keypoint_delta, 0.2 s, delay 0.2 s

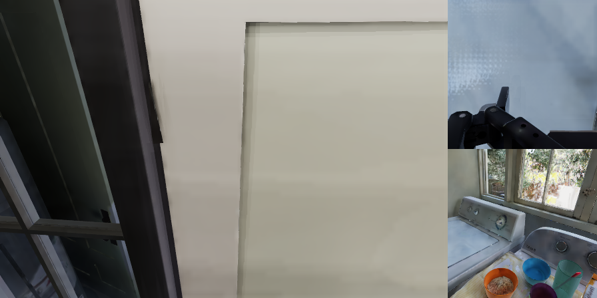R 744 994 1594, 50 86 -5, -86 51 9, 88. Camera 1011, 0 48 88, 100 0 0

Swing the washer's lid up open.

R505510504502494500514497498
